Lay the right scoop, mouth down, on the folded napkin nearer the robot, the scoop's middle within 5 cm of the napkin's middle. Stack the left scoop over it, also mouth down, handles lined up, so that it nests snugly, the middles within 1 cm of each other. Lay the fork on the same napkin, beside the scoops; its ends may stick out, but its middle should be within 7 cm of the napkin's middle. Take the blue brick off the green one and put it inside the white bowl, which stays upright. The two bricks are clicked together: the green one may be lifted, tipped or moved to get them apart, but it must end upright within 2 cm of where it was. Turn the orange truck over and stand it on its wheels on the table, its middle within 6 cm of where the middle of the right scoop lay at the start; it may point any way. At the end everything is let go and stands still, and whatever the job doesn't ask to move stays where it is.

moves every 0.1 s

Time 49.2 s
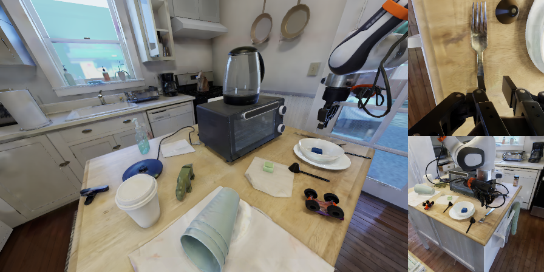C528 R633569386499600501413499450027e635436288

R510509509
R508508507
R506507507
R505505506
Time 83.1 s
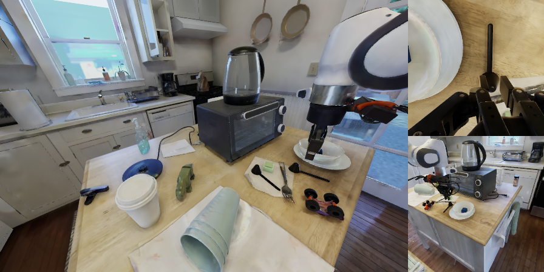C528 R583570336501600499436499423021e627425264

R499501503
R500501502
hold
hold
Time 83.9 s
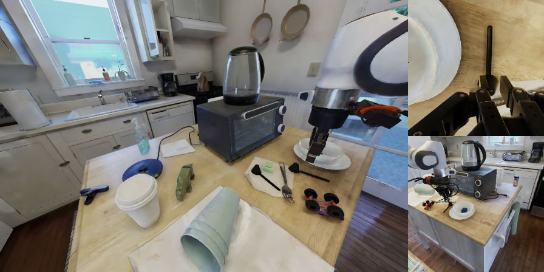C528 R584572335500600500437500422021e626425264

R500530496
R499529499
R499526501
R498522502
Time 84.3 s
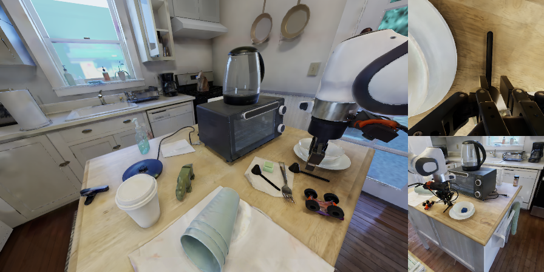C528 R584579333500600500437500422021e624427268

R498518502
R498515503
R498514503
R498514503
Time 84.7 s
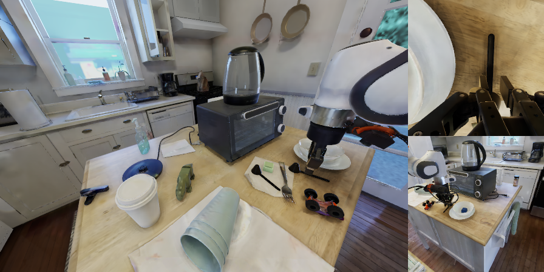C528 R584583333500600500437500422021e622428271

R498512504
R497510504
R497509504
R497507504
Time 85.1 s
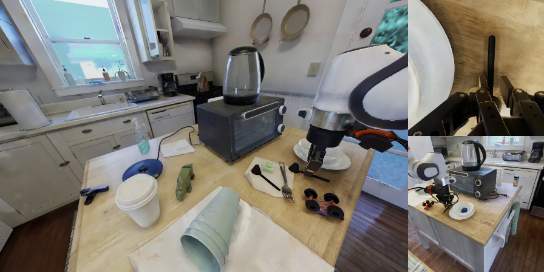C528 R585585333500600500437500422021e621429272

R497506505
R497505505
R497505505
R497504505
R497504505
R497504504500499499478
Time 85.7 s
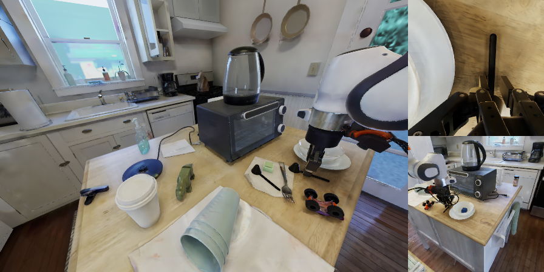C528 R584585333500600500437500422020e621430273

R498504503500499499478
R499502501500499499482
R500501500500499500492
R501501499500500500493
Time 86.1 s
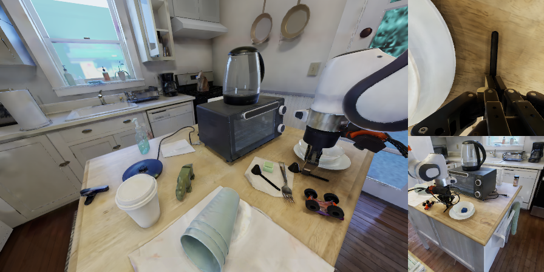C528 R583586334500600500438500421007e620430274

R501501499500500500493
R501501499500500500493
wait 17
R501494499
R501488499
R497475498499504500493
R493463498499508500493
R478458497499513500493
R464458496500516500493
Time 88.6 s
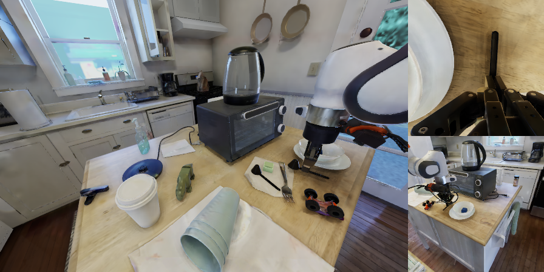C528 R581582334500600500433500426007e621429271

R460464494500515500493
R455472493499515500493
R453478493499516500493
R453482495499517499493
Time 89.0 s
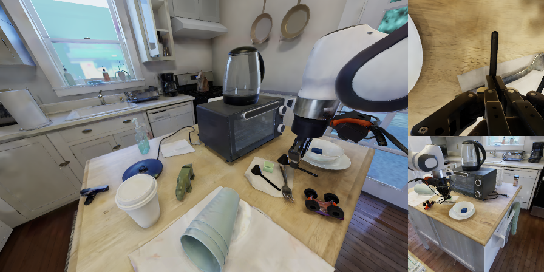C528 R569576333499600501422500437007e620428268

R451485495499517499493
R453488496498516499493
R457491497498514499493
R463492499498512499493
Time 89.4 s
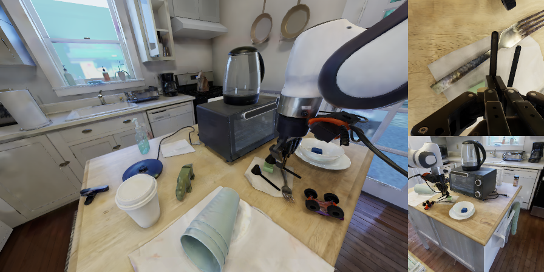C528 R557574331499600501414500449007e616429268

R474493500499509499493
R478493499499506499493
R481493499499504498493
R481492498498504498493
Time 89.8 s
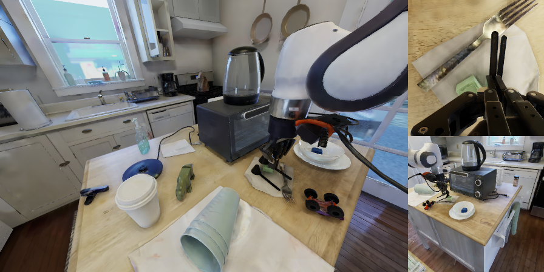C528 R552574332499600501411499454007e614430270

R481492498498503498493
R482492498499503499493
R483492498
R484492497
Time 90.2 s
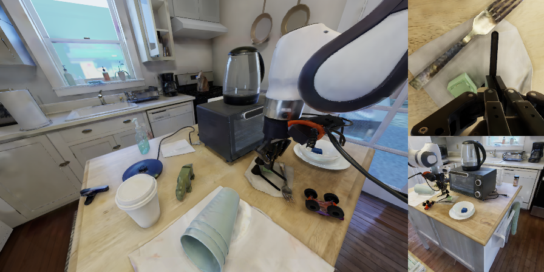C528 R548575331499600501410499456007e612432271

R486491497
R488492498
R490493498
R492493498
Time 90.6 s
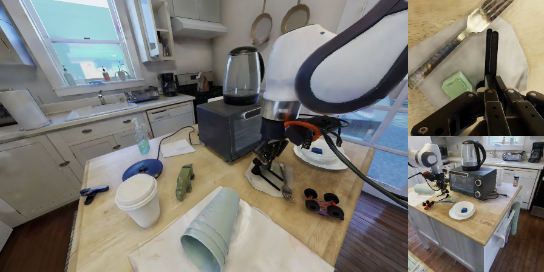C528 R547575331499600501410499457007e611432271

R493492498
R493491498
R493490498
R494491498
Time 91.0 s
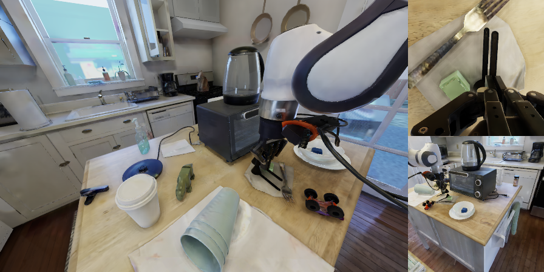C528 R545574331499600501410500457007e611432271

R497493498
R500496499
R503497500
R503498500
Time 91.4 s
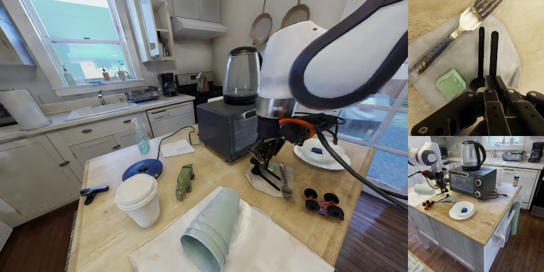C528 R544574331500600500410500457007e610432271

R503498500
R502498499
R502498499
R502498499
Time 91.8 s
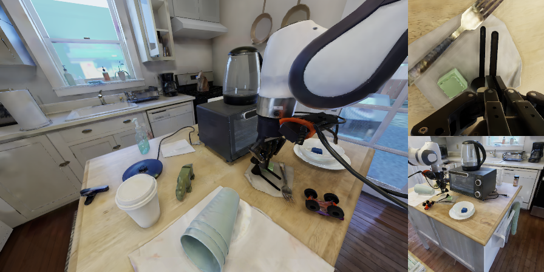C528 R544573331500600500409500457007e611432271

R502499498
R502500498
R502501498
hold
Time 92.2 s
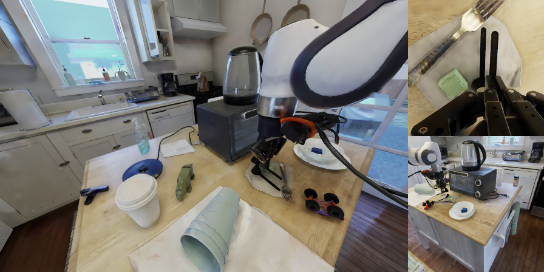C528 R545573331500600500410500457007e611432270

hold
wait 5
R501501503
R503503504
R503513505
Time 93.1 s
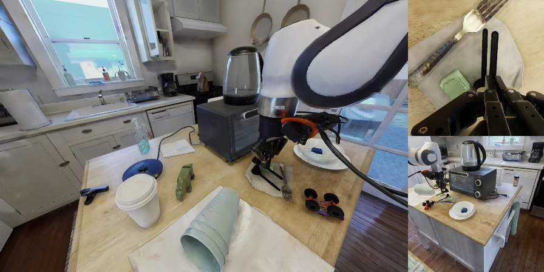C528 R545573331500600500409500458007e611432270

R503523505
R501531504
R499537504
R498535504
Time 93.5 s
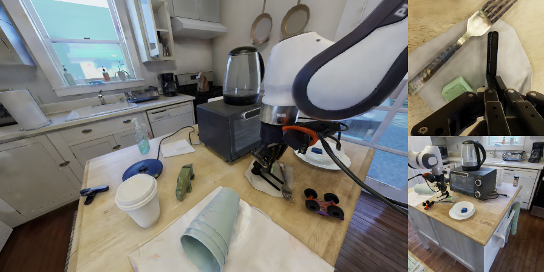C528 R547579331500600500409500458007e609433272

R497530505
R496521505
R495513506
R495509506
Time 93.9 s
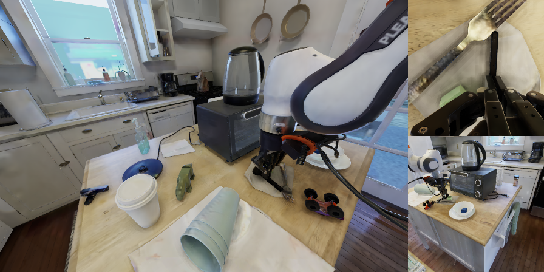C528 R548584330500600500409500458007e607436275

R494507507
R495507507500499500515
R495507506500499500515
R495507506500499500515
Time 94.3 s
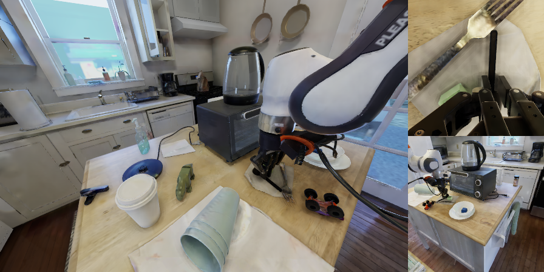C528 R547584331500600500409500458016e607436275

R496506504500500500505
R498504503
R499502502
hold
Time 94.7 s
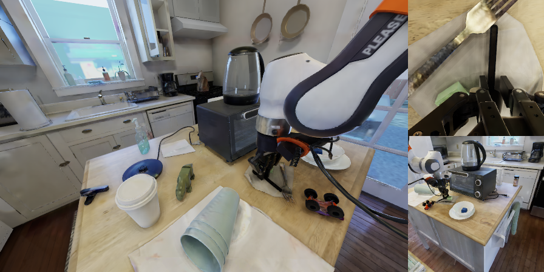C528 R546586332500600500409500458021e605437276

hold
R501498499
R501498499
R501498499
R501478499
R501458499
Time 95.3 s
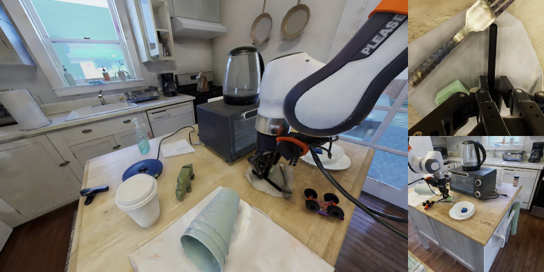C528 R546585333500600500409500458021e605437276

R502452498500500500540
R504452495499500499540
R505466493498500499540
R506481491498500499540
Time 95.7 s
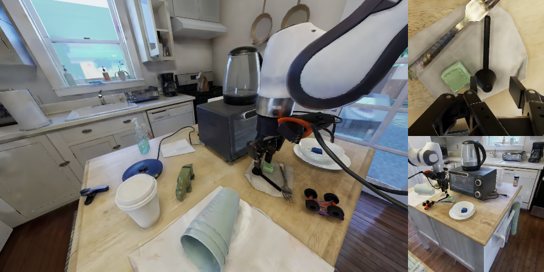C528 R545573334499600502409500458049e610433271

R506492491498500499531
R506497490498500499521
R506498490498500499512
R506497491
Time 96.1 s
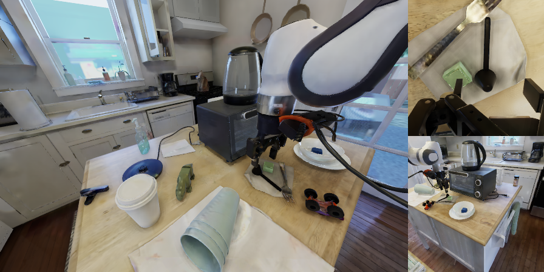C528 R545573334500600502409501458075e611432271

R504496492
R503495494
R501496496
R501497498
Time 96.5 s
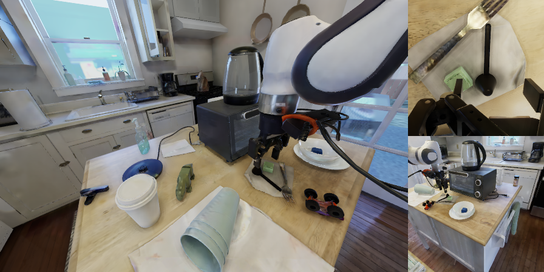C528 R546572332501600501410501457075e612431270

hold
hold
hold
R499502501
